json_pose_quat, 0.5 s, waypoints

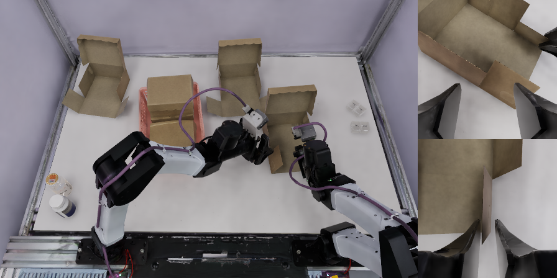R 272 -285 50, 78 -11 -61, 14 -93 34, 17. L 306 -135 93, 49 -80 -33, -79 -58 21, 57. Camera -175 11 956, 50 2 -87, 1 -100 -2
{"right": {"position": [0.272, -0.285, 0.050], "rotation": [0.125, 0.887, 0.138, 0.422], "gripper": 0.017}, "left": {"position": [0.306, -0.135, 0.093], "rotation": [0.337, 0.754, -0.315, 0.469], "gripper": 0.057}}

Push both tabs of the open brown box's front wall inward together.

{"right": {"position": [0.272, -0.289, 0.052], "rotation": [0.135, 0.885, 0.126, 0.427], "gripper": 0.018}, "left": {"position": [0.362, -0.113, 0.132], "rotation": [0.411, 0.685, -0.415, 0.435], "gripper": 0.068}}
